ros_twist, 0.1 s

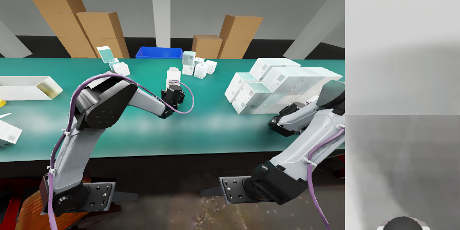R 306 -750 63, 23 -97 -10, -97 -23 0, 81. L 504 -35 83, 97 -8 -22, -8 -100 -2, 84. Camera -12 -5 466, 64 -4 -76, -4 -100 2

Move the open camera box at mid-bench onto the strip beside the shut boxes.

right_twist: {linear: {x: -0.001, y: 0.002, z: 0.004}, angular: {x: 0.00, y: 0.00, z: 0.00}}
right_gripper: {position: 0.075}
left_twist: {linear: {x: 0.000, y: 0.000, z: 0.000}, angular: {x: 0.00, y: 0.00, z: 0.00}}
left_gripper: {position: 0.079}
